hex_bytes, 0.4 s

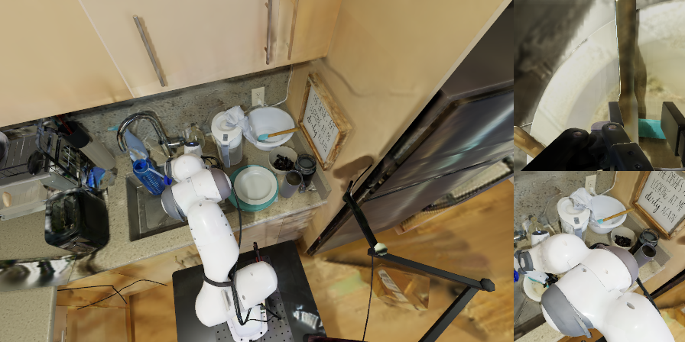R -334 1251 569, -8 92 -39, -75 20 63, 34. Camera 1309, 0 86 51, 100 0 0

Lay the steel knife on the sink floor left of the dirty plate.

8037F78F88008008009BF
